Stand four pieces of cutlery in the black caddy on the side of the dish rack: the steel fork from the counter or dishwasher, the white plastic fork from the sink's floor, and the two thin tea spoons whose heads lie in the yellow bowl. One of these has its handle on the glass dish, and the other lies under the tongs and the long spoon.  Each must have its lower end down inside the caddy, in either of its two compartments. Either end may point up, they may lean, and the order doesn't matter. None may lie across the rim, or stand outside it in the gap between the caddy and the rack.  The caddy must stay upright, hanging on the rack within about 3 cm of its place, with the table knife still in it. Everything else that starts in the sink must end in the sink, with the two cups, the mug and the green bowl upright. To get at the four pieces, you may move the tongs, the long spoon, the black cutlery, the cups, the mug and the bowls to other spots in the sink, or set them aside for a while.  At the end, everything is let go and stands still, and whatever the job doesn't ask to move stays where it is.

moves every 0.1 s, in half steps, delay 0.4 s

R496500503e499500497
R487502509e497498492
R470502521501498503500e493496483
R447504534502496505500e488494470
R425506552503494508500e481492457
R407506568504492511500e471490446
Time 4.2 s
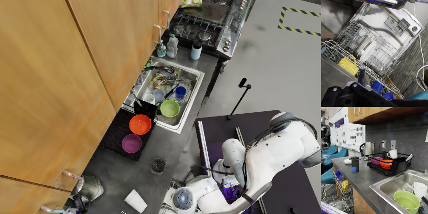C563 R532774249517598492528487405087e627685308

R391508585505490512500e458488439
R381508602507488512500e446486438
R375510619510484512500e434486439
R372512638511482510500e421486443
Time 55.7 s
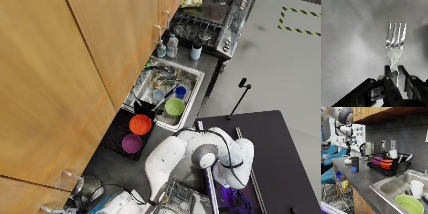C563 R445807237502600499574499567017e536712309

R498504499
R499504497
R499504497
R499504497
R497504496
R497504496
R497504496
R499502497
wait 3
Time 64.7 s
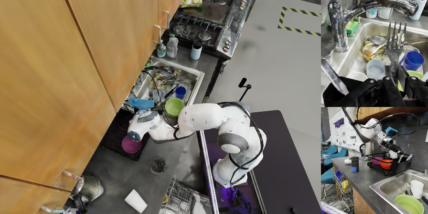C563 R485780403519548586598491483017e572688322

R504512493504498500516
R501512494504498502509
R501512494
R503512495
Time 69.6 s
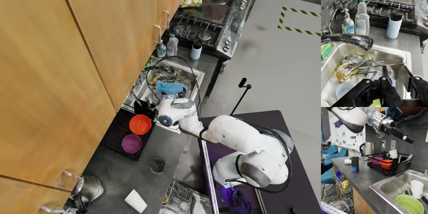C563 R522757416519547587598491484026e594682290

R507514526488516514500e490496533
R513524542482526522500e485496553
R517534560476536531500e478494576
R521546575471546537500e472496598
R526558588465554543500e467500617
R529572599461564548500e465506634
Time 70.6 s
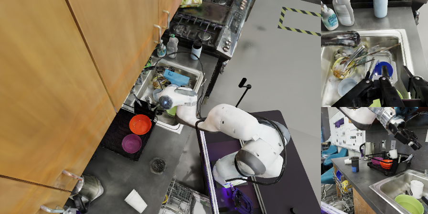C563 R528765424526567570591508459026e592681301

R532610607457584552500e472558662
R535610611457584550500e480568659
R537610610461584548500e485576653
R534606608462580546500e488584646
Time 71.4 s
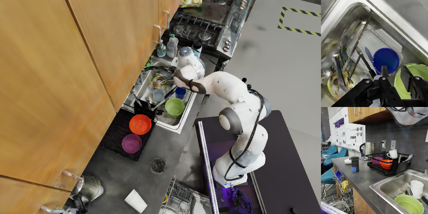C563 R544794451511598514526511404026e586691339

R523564576481548526500e505578580
R517552564484540523500e505570567
R513540551487532518500e506558552
R507526537489522513500e506544538
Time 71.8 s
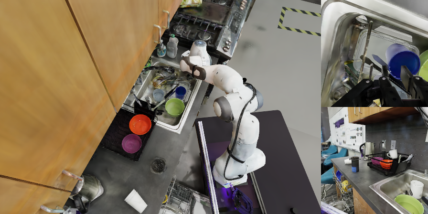C563 R549807462493600500494500400026e586701354

R502514523492514507500e505530527
R498504513494508504500
R497500505495504502500
R499500502495504502500
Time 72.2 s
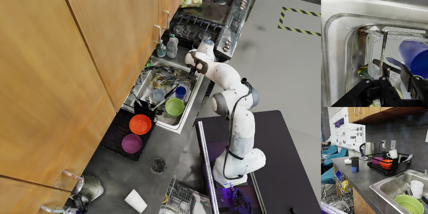C563 R554816472479598496472490404026e586710363

R499500502495504502500
R500502500493504501500
hold
R503504504
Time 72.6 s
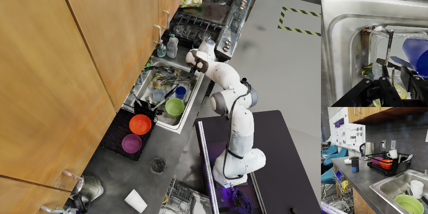C563 R554817474477597496470489405026e586712365

R501504503
R499502502
hold
R496498498
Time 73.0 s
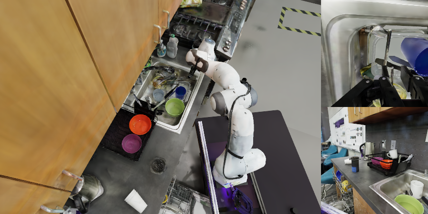C563 R554817474477597494468487406026e586713366

hold
hold
hold
hold
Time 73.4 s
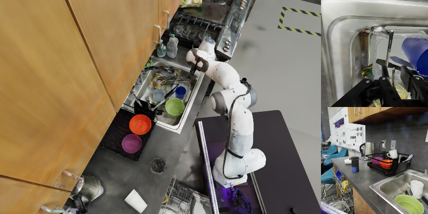C563 R554818474477597494468486406026e586714367

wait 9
R493512501
R484526501
R476542504
R471554508
R469560514
R468562520
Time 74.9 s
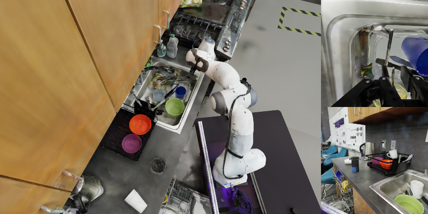C563 R553818474477597494468486406026e587714367

R476546522
R480542523505502498500
R483538521505502498500
R486532520505502498500
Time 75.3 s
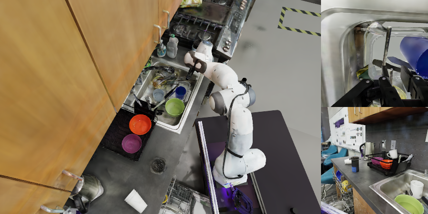C563 R550824473476597492469484406026e586716368

R487532518
R489532519
R489530519
R489526519
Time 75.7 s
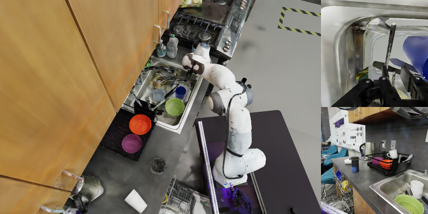C563 R548829473477597492469484406026e584719370

R489526519
R489526519
R489522519
R489522519
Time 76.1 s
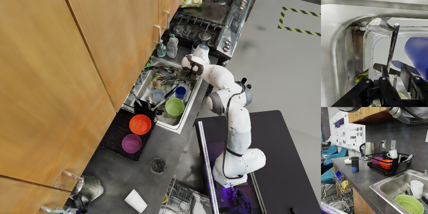C563 R547831473477597492469484406026e584720370

R489520519
R489516519
R491514518
R491512518
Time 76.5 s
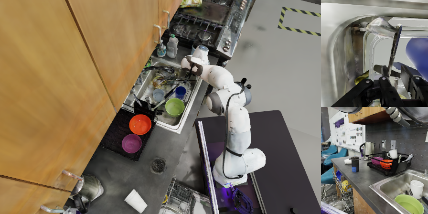C563 R547834473477597492468484406026e584721371

R491512518
R492512516
R495510511
R499506506
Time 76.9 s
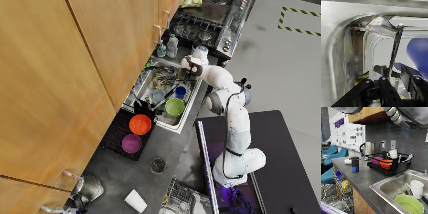C563 R546835473477597492469485406026e583722371

R503500504
R504496502
R503496499
R501496498
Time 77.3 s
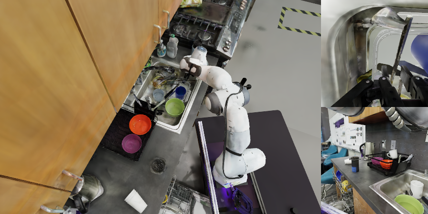C563 R545836475477597494468486406026e583723372

R500498496
R498498495
R498498495
R500498496
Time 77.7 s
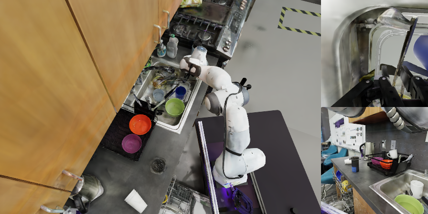C563 R545836476478597494468487406026e582724372

R500498496
R502498496
R503498495
R502498496
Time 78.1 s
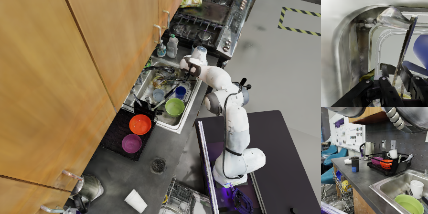C563 R545836476477597494467487406026e582724372

R502498496
R500498496
R500498496
R502498496
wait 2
R501498498500498500474
R501498498500498500474
R501498498502498501476
R501500498502500501486
R501500498500500500492
R501500498500500500492
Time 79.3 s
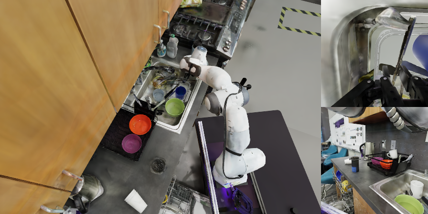C563 R545836475477597494468486406018e582724372

R500500500502500501492
hold
hold
hold
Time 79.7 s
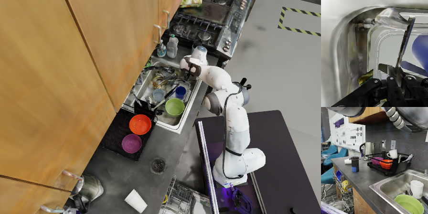C563 R545836475477597494468486406008e582723372

hold
R502488501501498498492
R504476497499498497492
R515466492498496495492
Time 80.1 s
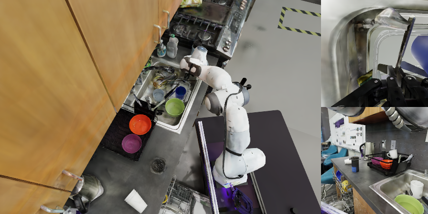C563 R545836475477597494468486406008e582723372

R530460484496496494492
R552458476496496494492
R570460472497496492492
R580460468496496494492
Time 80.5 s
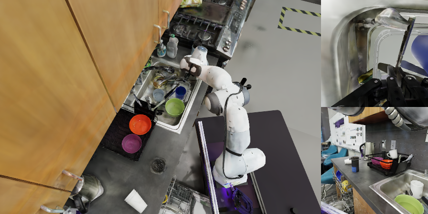C563 R545835475477597494469487406008e582723371

R585460464496498494492
R583460463495498493492
R577462462495496493492
R555470469496496494492
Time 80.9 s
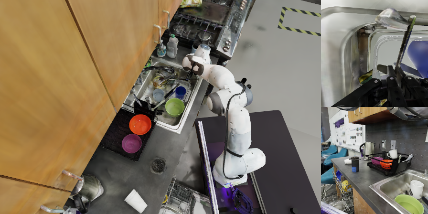C563 R551829473478597495469488406008e584718369

R549470473495496491492
R549468473495496491492
R553464473495498488492
R560460474495498488492
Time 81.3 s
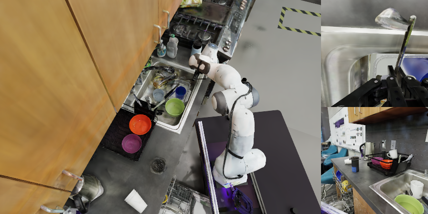C563 R562825470479598494469488406008e588712365

R546468478495498491492
R530478484497498492492
R516490490496498494492
R510496494496496494492
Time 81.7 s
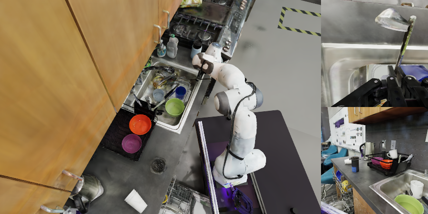C563 R568821467481598493469488406008e589708362

R508500497496496494492
R507498499498498495492
R504498500
R501496503
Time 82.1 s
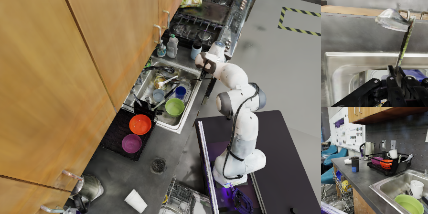C563 R573817465483598493469488406008e591705360

R499496502
R498496504
R497498505
R496498505
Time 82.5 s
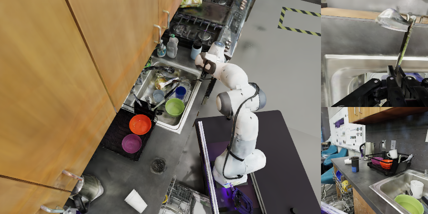C563 R574817464485599492470488405008e591705360

R496500503
hold
hold
hold
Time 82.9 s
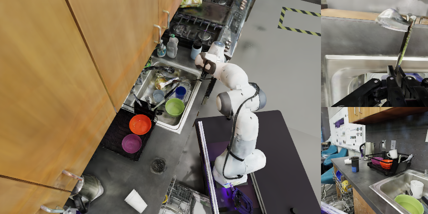C563 R574817464486599492470488405008e591705359

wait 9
R498476490
R494450475
R489426454
R483408434500502500492
R474416412500504500492
R468434393499506497492
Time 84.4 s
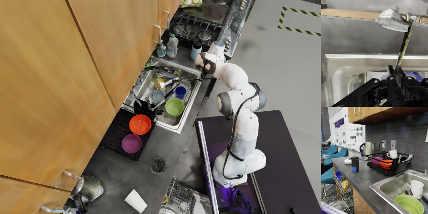C563 R574816464485599492469487406008e591704359

R463454384499508497492
R473474404499506497492
R473486406
R469494409503506499492
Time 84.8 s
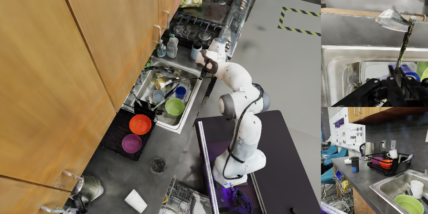C563 R571806459485598492469487406008e591699353

R464498402504506500492
R470496421504506500492
R467498417507506499492
R464500415507506499492
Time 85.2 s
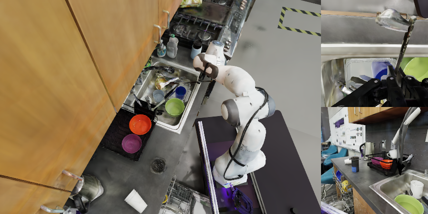C563 R566801447486598489467485407008e591692343

R459506406507506499492
R469504422504506500492
R467506422504506500492
R465508421506506501492
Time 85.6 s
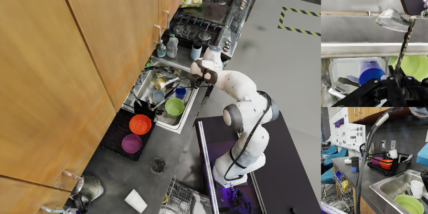C563 R560801437486598489465485408008e591689336

R458514413506506501492
R466510428506504501492
R464512424506506501492
R462514423506506501492
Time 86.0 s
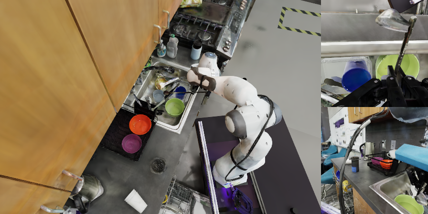C563 R554803427486598489463485408008e591686330

R456518416505508503492
R466514432505506503492
R463516430505506503492
R459520429505508504492
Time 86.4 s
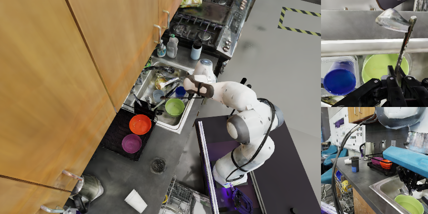C563 R548805417487599490462486409008e591684324

R451526423505508504492
R460520436505508504492
R458524437505508504492
R456528436504510506492
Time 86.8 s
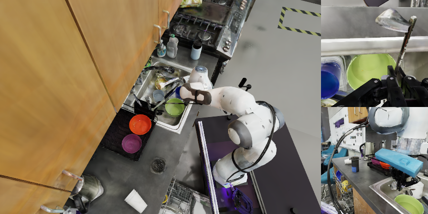C563 R542809408488599490461486409008e591683321

R449536431504510506492
R463528444504510506492
R459538451503510504492
R457548461503512504492
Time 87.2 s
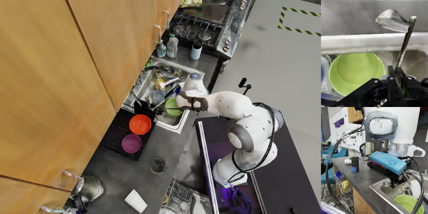C563 R535813400489599491460487409008e590683318

R460548469503512504492
R462556481503510504492
R468558493503508504492
R474554503502506505492
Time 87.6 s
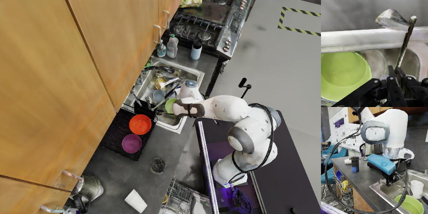C563 R528818392488599492458487410008e588683318

R477548506500506504492
R476540508500506504492
R477532511500504504492
R478526509503504504492
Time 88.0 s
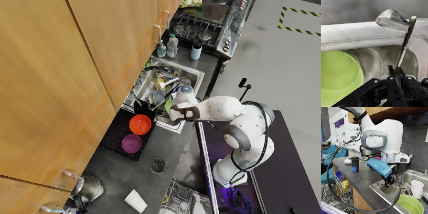C563 R523825389488599493456488411008e585685322

R480522508503504504492
R484520505503504504492
R485518504
R487520505
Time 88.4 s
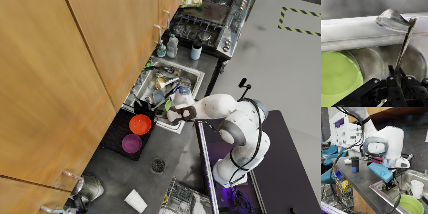C563 R521830390488599492455487412008e581687327

R487516505503504504492
R489512504
R493508501
R496506500
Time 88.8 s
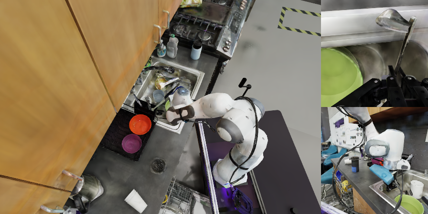C563 R519833390488599492455487411008e580688330

R496506498
R498504499
hold
R506500501
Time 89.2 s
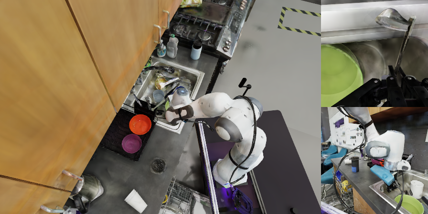C563 R518834391487599492455487411008e579689331

R509500500
R507500499
R505498498
R504498497
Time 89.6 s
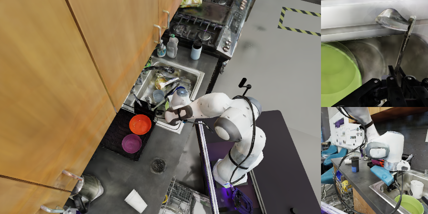C563 R517835391486599493454487412008e578689331

R504498497
R504498497
R504498497
R504496497
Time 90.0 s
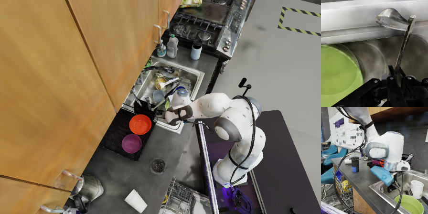C563 R518835391486599493453488412008e578689331

R502496496
R501496498
hold
hold
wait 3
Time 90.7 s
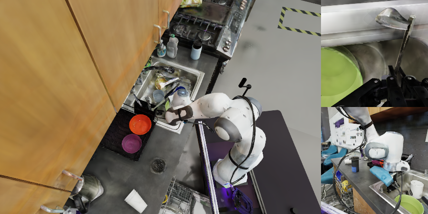C563 R518835391486599493454488412008e578689331

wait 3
R500500500498500499516
R498500499498500499516
R498500499498500499515
R500500500498500499507
hold
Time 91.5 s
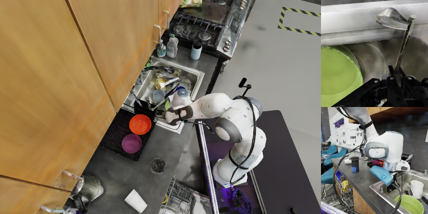C563 R518835391486599494454488412008e578689331

hold
hold
hold
hold
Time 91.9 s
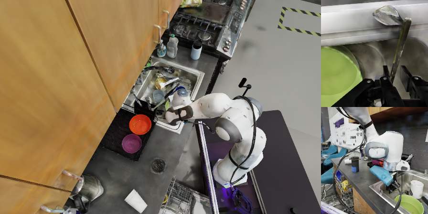C563 R518835391486599493454488412023e578689331

hold
hold
R505474504500502500500
R508444506
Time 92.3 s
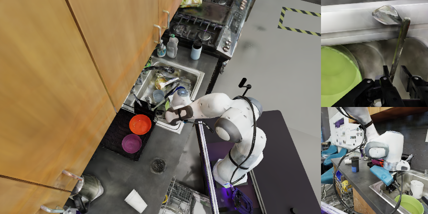C563 R518834391486599493454487412023e578689331

R513424515497516501500
R516414521496526503500
R521418530494538504500
R523428534491546505500
R526438542489552504500
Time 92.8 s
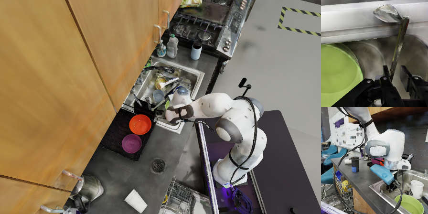C563 R518833391486599492454487412023e579688330

R525446548489554504500
R526454555488554505500
R526458560488554505500
R528464565488554505500
